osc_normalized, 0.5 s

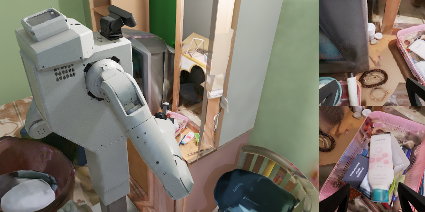R 402 26 103, 54 49 -68, 67 -74 0, 63. L 360 239 175, 79 -2 -61, -1 -100 1, 89. Camera -426 -1042 1155, 49 67 -56, 81 -59 0

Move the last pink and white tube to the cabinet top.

[-0.008, 0.010, 0.002, -0.003, -0.008, -0.006, -0.40, 0.000, 0.000, 0.000, 0.000, 0.000, 0.000, -0.98]
